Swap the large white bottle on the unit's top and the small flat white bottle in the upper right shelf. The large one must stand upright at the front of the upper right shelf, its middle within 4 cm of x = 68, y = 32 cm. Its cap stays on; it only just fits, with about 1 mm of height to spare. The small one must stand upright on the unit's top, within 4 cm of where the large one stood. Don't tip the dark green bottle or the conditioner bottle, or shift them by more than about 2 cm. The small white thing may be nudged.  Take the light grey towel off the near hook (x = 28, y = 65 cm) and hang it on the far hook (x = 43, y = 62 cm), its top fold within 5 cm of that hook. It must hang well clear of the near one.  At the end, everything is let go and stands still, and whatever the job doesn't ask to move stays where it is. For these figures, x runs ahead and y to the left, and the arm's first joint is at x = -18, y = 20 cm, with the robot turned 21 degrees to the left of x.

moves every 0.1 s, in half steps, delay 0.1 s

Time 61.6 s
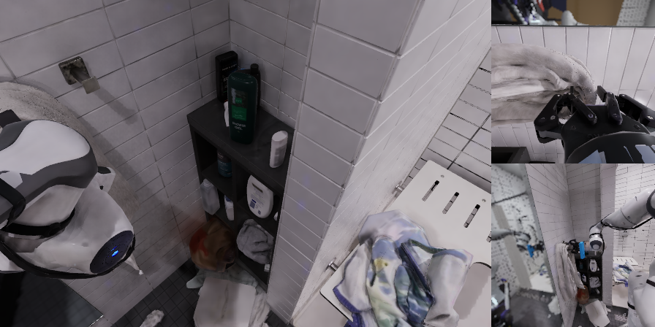C549 R396598358428502570499400501060e436541208

R489490522
R494488517
R495488516
R496486514502504504500
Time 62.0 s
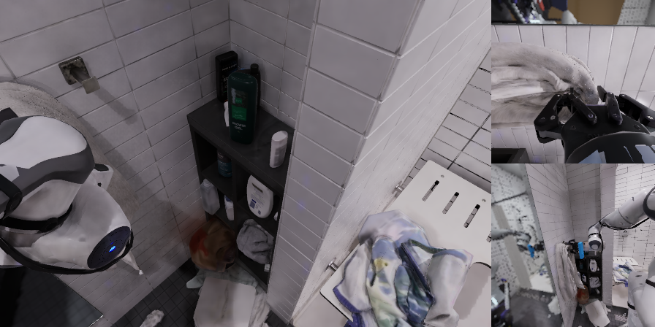C549 R395598359428502570498400501060e435541210

R496486514502504504460
R498490513501504502460
R500496509501504502460
R504502507500502500460
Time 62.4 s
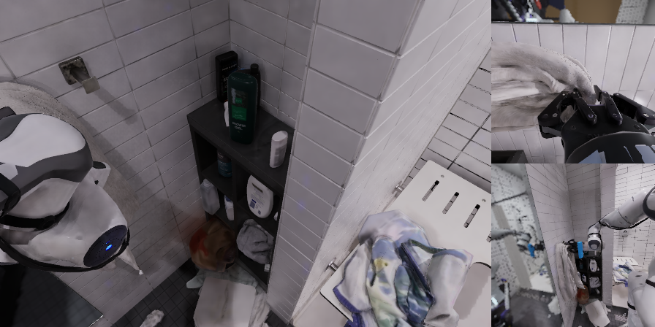C549 R394596361429500571500400500029e435541210

R505500504500502500471
R504498503500502500475
R503498501500500500478
R502498499500500500478
